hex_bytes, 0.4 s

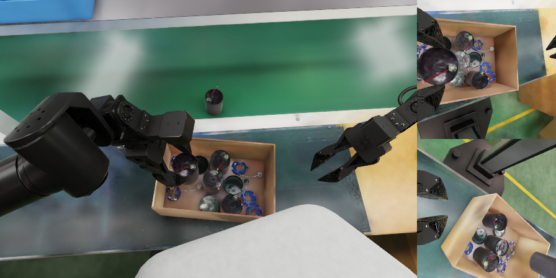R 271 667 181, -52 80 -29, -48 0 88, 23. L -52 625 185, 48 88 -9, -16 -1 -99, 58. Camera 861, 0 93 38, 100 0 0

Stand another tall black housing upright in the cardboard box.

7FD7FF7FD800800800C326FA7F49D3800800800723
